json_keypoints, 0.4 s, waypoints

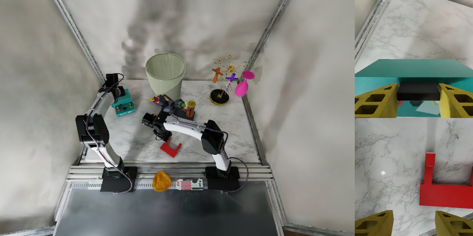R 196 54 109, 14 1 -99, -55 -83 -8, 39. L 479 364 181, 63 25 -73, 37 -93 1, 36. Camera -172 -11 952, 51 -2 -86, 0 -100 2
{"right": {"points": [179.5, 53.4, 228.3, 212.1, 78.6, 111.8, 179.4, 29.7, 107.0]}, "left": {"points": [402.9, 334.8, 269.0, 489.4, 338.1, 181.3, 468.8, 390.2, 180.8]}}

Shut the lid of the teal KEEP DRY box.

{"right": {"points": [182.8, 60.7, 213.1, 207.1, 80.8, 93.5, 172.4, 31.6, 93.3]}, "left": {"points": [400.1, 330.4, 247.7, 479.3, 331.7, 153.5, 459.5, 382.5, 153.4]}}
